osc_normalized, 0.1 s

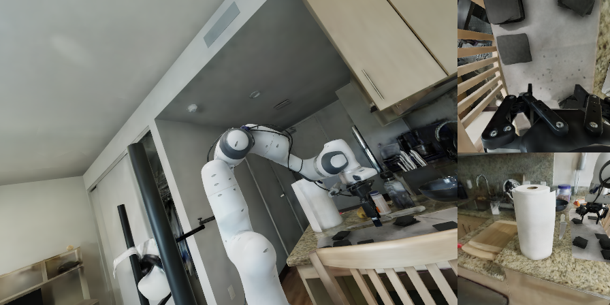R 519 -47 50, 1 1 -100, 87 49 2, 74. Camera -203 -599 346, 41 89 22, 87 -31 -38

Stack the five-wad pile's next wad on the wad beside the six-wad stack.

[0.085, -0.021, -0.005, 0.001, -0.001, -0.037, -0.65]
